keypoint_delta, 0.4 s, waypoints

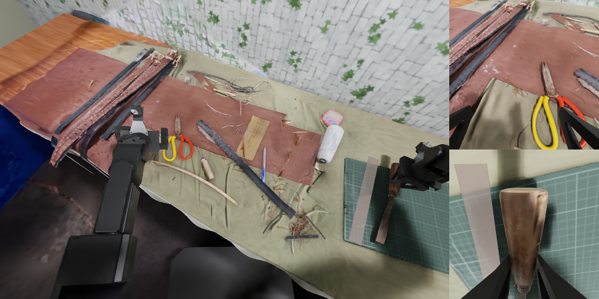R 556 612 231, 0 100 2, 87 1 -50, 28. L -251 530 378, -11 56 82, 99 13 4, 99. Base. Camera 665, 0 86 50, 100 0 0

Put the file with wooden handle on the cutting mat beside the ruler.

R502514501522500486474500514 B500500500
